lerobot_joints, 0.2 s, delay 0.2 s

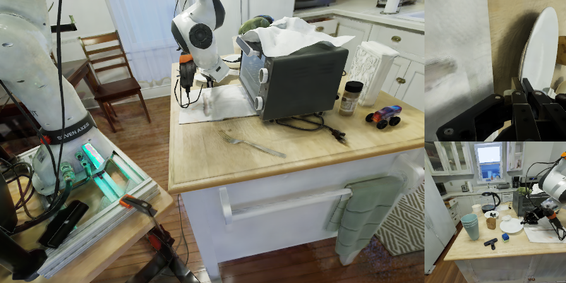R joints -22 25 16 -131 102 150 -58, 573 20 38, 54 51 -68, 49 47 74, 5. Camera -43 -640 396, 51 59 -62, 69 -71 -11
{"j1.pos": -21.8, "j2.pos": 24.7, "j3.pos": 15.6, "j4.pos": -131.3, "j5.pos": 102.2, "j6.pos": 150.0, "j7.pos": -58.1, "grip.pos": 6}

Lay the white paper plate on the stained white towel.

{"j1.pos": -23.5, "j2.pos": 9.5, "j3.pos": 15.0, "j4.pos": -142.6, "j5.pos": 94.5, "j6.pos": 146.5, "j7.pos": -48.9, "grip.pos": 0}
